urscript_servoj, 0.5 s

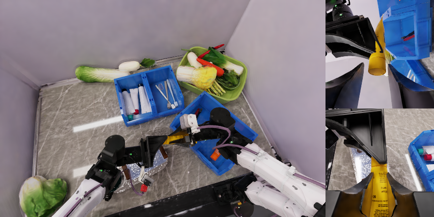R joints 20 74 36 19 -60 -15, 253 -63 191, 14 98 -16, 99 -14 -1, 24. L joints -38 87 42 20 55 113, 253 -33 192, -8 -97 -22, 7 22 -97, 44. Camera 140 -4 758, 39 -10 -91, -25 -97 0
servoj([0.3412, 1.2835, 0.6220, 0.3381, -1.0545, -0.2544]) # right
rq_move(185) # right
servoj([-0.6550, 1.5229, 0.7322, 0.3553, 0.9590, 1.9719]) # left
rq_move(124) # left

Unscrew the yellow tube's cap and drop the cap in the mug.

servoj([0.3407, 1.2835, 0.6223, 0.3396, -1.0562, -0.2549]) # right
rq_move(255) # right
servoj([-0.6546, 1.5199, 0.7370, 0.3416, 0.9635, 1.9349]) # left
rq_move(255) # left
